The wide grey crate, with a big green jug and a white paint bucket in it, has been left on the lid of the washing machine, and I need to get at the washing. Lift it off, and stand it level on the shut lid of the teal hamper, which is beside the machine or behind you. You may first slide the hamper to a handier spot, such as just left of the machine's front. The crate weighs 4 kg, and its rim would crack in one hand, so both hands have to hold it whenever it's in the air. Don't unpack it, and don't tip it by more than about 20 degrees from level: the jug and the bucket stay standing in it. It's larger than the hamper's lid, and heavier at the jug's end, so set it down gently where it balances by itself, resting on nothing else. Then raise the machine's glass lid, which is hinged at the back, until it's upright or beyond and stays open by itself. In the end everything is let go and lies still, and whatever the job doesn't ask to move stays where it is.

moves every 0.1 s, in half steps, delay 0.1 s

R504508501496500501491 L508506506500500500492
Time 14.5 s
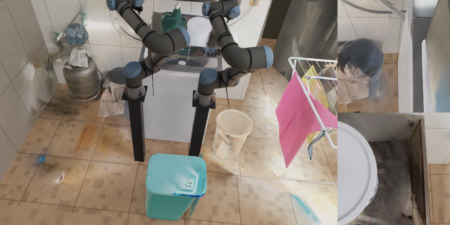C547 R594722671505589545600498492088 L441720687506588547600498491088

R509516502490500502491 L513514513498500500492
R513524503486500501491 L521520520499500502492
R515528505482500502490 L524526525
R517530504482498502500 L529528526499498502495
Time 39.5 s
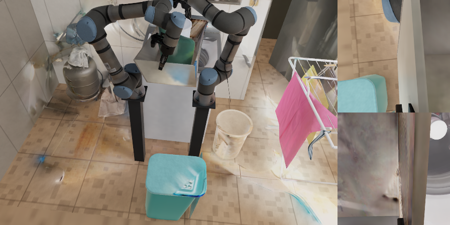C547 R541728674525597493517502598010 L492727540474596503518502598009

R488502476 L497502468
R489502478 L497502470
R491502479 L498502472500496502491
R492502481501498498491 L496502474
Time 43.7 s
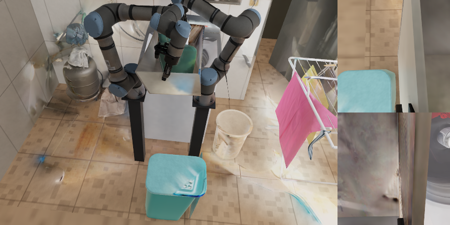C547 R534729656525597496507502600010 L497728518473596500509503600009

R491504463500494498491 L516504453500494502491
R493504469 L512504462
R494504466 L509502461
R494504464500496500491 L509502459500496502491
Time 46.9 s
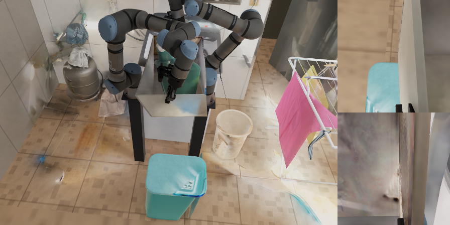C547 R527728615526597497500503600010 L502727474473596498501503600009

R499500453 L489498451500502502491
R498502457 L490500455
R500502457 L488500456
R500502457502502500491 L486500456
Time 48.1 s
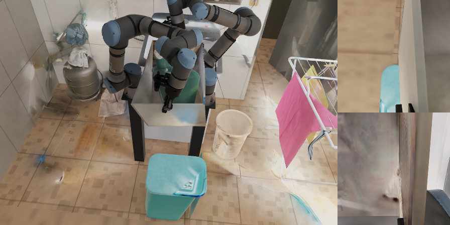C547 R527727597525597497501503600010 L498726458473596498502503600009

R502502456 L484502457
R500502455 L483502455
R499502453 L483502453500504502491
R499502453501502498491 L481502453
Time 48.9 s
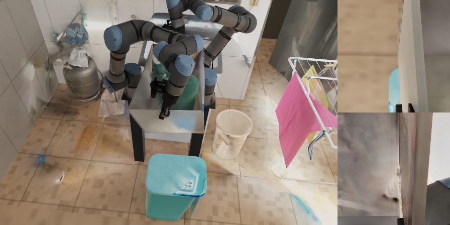C547 R527727586526597497503502600010 L495726447473596498505503600009

R500506457 L482506457
R502508454502504500491 L481506455502504500491
R502508454 L481506455
R502508454 L481506455
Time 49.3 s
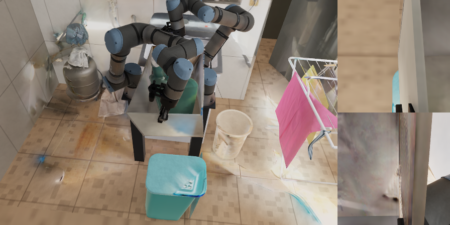C547 R526728580526597496505502600010 L493726442473596499506503600009

R502508454 L481506455
R501506459502502500491 L482506459500502502491
R501510459 L482510459
R501514459500504500491 L484514458500504502491
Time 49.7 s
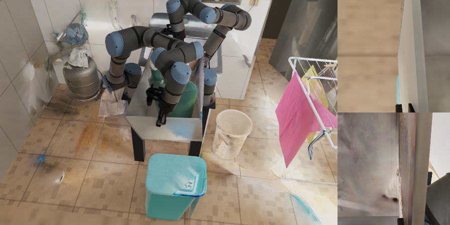C547 R527728575525597496506502600010 L492727436473596499507503600009

R501518459 L484518458
R500520457 L484520457
R500520457 L484520457
R500520457 L484520457
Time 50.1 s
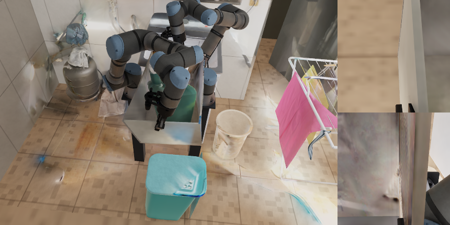C547 R526730569525597495507503600010 L490729431473596500508503600009

R500522457 L484520457
R499520461502502500491 L485518460
R498526466 L488524464
R499530469 L490530467
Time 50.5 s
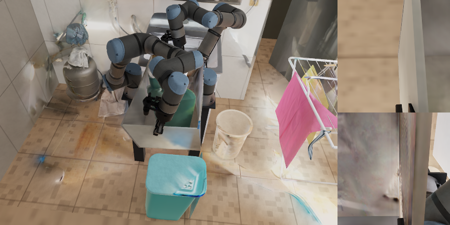C547 R526732564525597495508503600010 L489731426473596500509503600009

R498536472 L491536469
R498540474 L493540471
R496544474 L493542471
R497544476 L493544471
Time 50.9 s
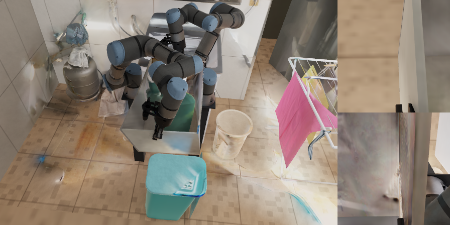C547 R526735560525597495508503600010 L489734423473596500509503600009

R497544476 L494546473
R497540480 L494540475
R496542482 L495542479
R497544486501498498491 L495544481
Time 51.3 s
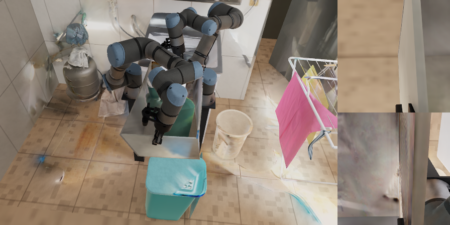C547 R526740557525597495508503600010 L488739420473596500509503600009

R495546489 L498546482
R495548489 L498550484
R494550491 L498550484
R494552491502498500491 L499552486500498502491
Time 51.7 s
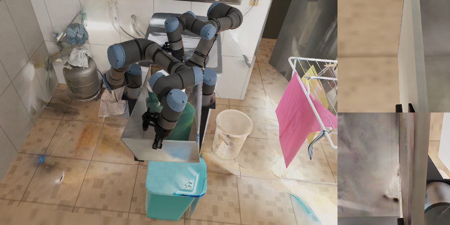C547 R525745555525597495508503600010 L489744417473596500509503600009

R494552491 L499552486
R494548493 L499546486
R494546493502496500491 L499546488500496502491
R492548494 L499548488
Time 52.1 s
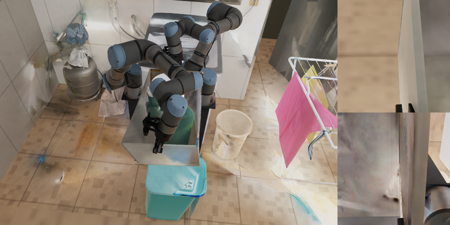C547 R524751554525597495507503600010 L489749416473596499508503600009

R492548494 L501550487
R490550494 L501550487
R490552494502496500491 L501552487502496500491
R490552494 L501552487
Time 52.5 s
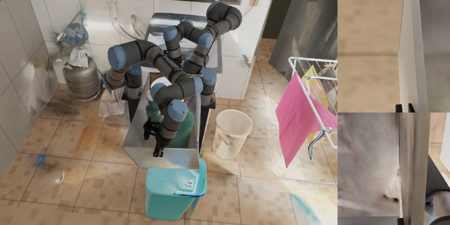C547 R523756553526597496506503600010 L490755414473596499507503600009

R490552494 L501552487
R493548496 L502548489
R493548497502496500491 L502548489500496502491
R491548498 L504548491
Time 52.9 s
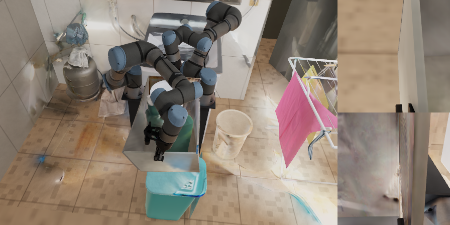C547 R522761551526597496504503600010 L490760413473596499505503600009

R491550498 L504548491
R491550498502496500491 L506550490500496502491
R491552498 L506550490
R491552498502496500491 L506552490502496500491
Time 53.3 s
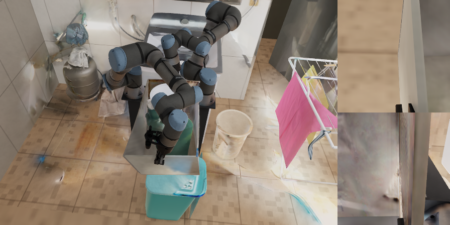C547 R521767551526597496503503600010 L491766411473596498504503600009

R489552496 L508552490502496500491
R491548498502496500491 L506548490
R491548498 L508548492500494500491
R492548500502494500491 L508548492
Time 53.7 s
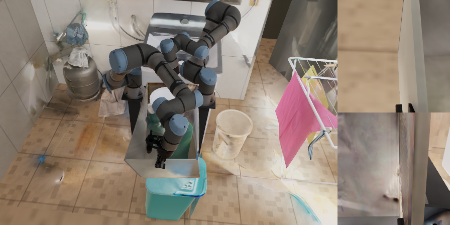C547 R520772550526597497501503600010 L492771410473596498503503600009

R490548500 L510548491
R490550500502494500491 L510550491500494502491
R490550500 L510550491
R490550500502496500491 L510550491502494501491
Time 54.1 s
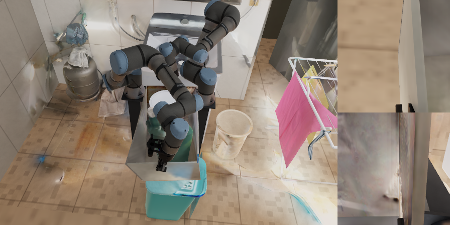C547 R519778549526597497499503600010 L493777409473596497501503600009

R492552500502496500491 L510550491
R492546500 L509546494
R492546500502496500491 L511546493500494502491
R492546502502494500491 L513546493
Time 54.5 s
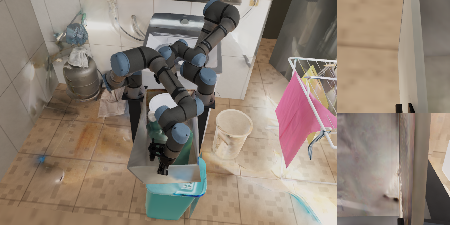C547 R517783548526597498497503600010 L495782408473596497499503600009

R492548502502494500491 L515548494500494502491
R492550502502494500491 L515548494500494502491
R492550502502494500491 L515550494500494500491
R490550502502494500491 L515550494500494500491
